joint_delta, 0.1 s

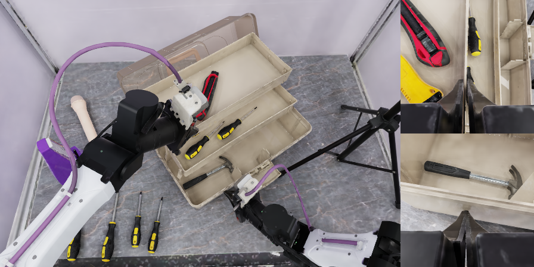R joints 55 86 14 57 13 3, 231 -35 66, 72 64 -28, 67 -75 1, 0. L joints -31 82 74 -23 21 15, 338 48 258, 51 -72 -48, -83 -56 -4, 3. Camera 28 37 842, 45 0 -89, -3 -100 -1

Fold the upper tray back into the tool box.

R503504499515509500500 L443475449524476459497
